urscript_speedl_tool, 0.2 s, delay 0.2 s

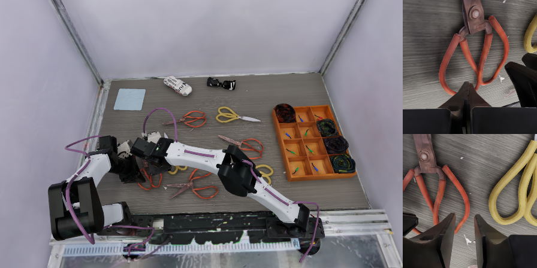R -197 917 383, -24 91 34, 93 11 35, 22. L -262 923 351, 38 89 24, 88 -43 22, 0. Camera 955, -3 86 51, 100 3 0

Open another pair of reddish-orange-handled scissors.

speedl(in_tool([-0.001, -0.002, -0.001, 0.00, 0.00, 0.00]), a=5) # right
rq_move(191) # right
speedl(in_tool([0.004, -0.001, 0.001, 0.00, -0.01, -0.01]), a=5) # left
rq_move(255) # left
